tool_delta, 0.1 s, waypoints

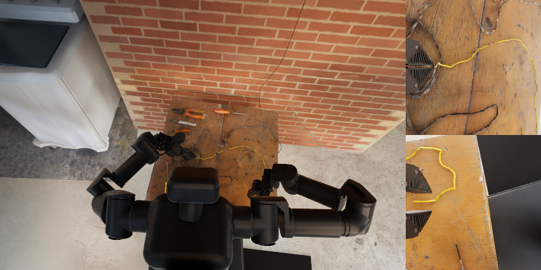R 263 1254 350, -1 100 0, -95 -1 31, 26. L -59 1265 582, 64 77 1, 2 0 -100, 2. Camera 1319, 0 87 50, 100 0 0

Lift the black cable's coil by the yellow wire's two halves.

R502495501500500500501 L499501500500500499498
